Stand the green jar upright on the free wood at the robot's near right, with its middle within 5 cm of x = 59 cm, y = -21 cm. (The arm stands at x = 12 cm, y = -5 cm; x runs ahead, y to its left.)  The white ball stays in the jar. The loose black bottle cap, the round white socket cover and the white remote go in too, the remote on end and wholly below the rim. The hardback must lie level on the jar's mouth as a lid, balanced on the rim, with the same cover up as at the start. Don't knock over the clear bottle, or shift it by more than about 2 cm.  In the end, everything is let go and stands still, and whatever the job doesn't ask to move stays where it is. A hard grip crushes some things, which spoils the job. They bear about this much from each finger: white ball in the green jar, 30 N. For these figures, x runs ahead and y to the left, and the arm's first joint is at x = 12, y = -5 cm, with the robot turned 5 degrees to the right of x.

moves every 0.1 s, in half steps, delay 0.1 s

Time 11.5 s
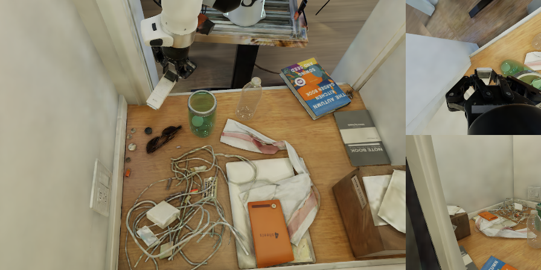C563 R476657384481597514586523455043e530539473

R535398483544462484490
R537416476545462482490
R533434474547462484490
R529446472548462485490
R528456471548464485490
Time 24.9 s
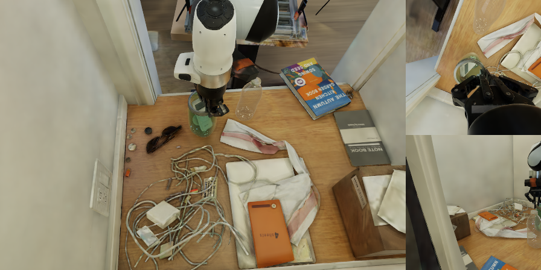C563 R506666354500600500556500417010e527546459

R509448582
R506456587
R505462580
R503468571
R501468554
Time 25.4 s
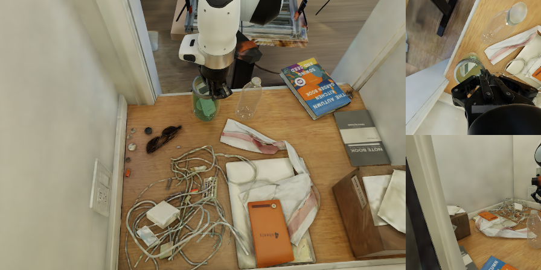C563 R509665368500600502555502417010e532541467

R499478535
R496484520
R494486508
R494488500
R492486494
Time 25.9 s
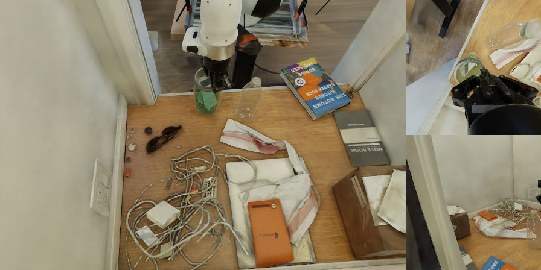C563 R510667375500600502555502417010e534539471

R491490492
R489490491
R489494491
R489498491
R491500492
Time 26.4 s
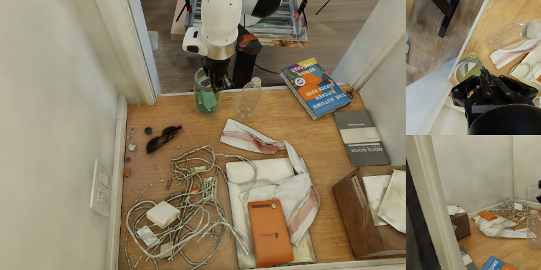C563 R510667375500600501555501417010e535539472

R491502492
R491502492
R491502492
R491502492
R491502492
R494502492
R500500500500500500490
